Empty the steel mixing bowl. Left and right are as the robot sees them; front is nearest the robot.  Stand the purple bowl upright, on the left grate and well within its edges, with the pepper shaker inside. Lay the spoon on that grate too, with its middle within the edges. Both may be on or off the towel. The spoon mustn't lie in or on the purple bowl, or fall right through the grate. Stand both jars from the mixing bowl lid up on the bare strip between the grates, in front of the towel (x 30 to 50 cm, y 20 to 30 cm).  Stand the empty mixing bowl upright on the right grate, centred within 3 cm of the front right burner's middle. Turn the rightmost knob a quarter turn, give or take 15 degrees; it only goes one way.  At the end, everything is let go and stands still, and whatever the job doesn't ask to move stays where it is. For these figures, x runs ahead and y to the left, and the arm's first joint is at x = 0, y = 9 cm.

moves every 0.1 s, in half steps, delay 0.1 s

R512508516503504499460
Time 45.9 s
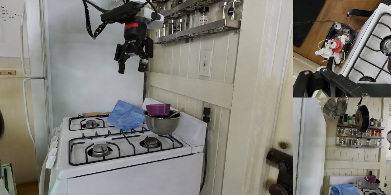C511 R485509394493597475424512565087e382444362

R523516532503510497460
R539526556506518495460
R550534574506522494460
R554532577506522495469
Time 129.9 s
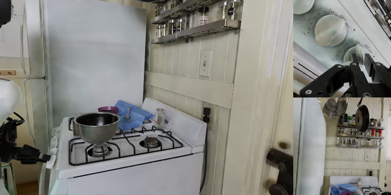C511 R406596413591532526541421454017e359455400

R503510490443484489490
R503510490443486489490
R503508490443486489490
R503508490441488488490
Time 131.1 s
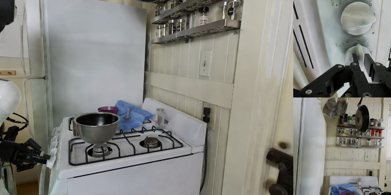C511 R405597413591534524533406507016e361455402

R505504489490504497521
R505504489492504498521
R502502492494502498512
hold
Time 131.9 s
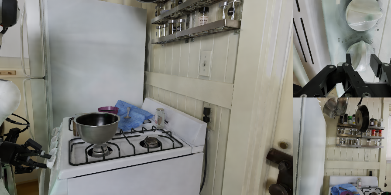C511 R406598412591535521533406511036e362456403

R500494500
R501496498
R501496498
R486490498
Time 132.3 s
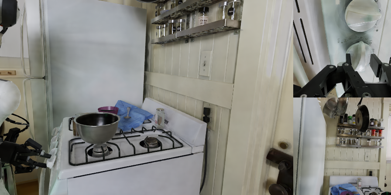C511 R406598412592534521532406511036e361456403

R475484499
R466480500
R472482504
R475480507
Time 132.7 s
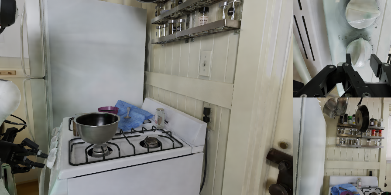C511 R402597411592534520533406511036e361455402

R479482506
R479482506
R479482506
R479482508
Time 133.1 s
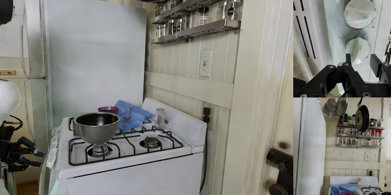C511 R400595410592534519533406511036e360454399

R479482508
R485484508
R489486507
R493488508
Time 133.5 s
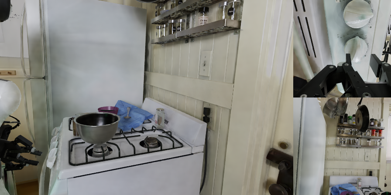C511 R398594410592534520533406511036e360453397

R496490507
R496492507
R496492505
R498492506
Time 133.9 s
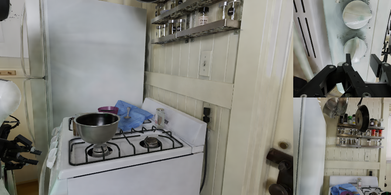C511 R397593411592534521533406511036e360453395

R499494504
R502496501
R504498499
R505500497
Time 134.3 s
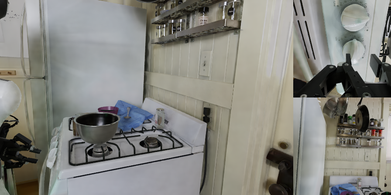C511 R397593411592534522532406510036e359452394

R505502497
R503502499
hold
hold
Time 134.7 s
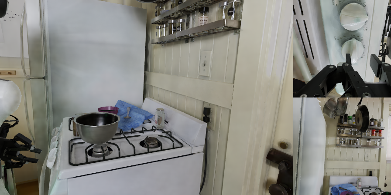C511 R397592411592534522532406510036e359452394

hold
hold
hold
hold
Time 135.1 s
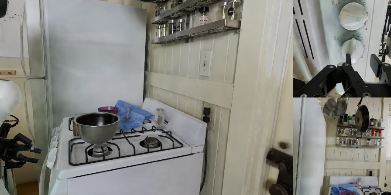C511 R397592411592533521532406510036e359452394

hold
R498504499
R498504499
hold
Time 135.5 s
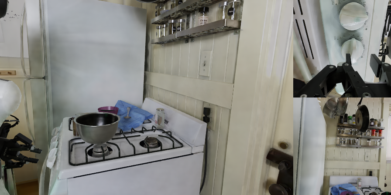C511 R397592411592533521532406510036e359452394

hold
hold
hold
hold
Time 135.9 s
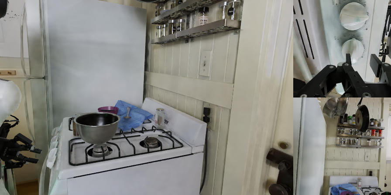C511 R397593411592534521532406510036e359452394

done
